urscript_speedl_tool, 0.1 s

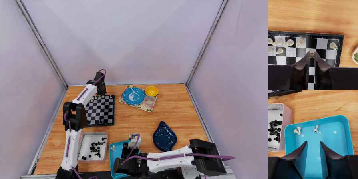R -38 787 238, -26 56 79, 95 30 10, 28. L -248 799 672, -9 81 58, 99 2 13, 9. Camera 886, 1 74 67, 100 -1 0

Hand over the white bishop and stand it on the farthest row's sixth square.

speedl(in_tool([0.000, 0.000, 0.000, 0.00, 0.00, 0.00]), a=5) # right
rq_move(174) # right
speedl(in_tool([-0.013, 0.002, 0.007, 0.01, -0.05, 0.01]), a=5) # left
rq_move(250) # left
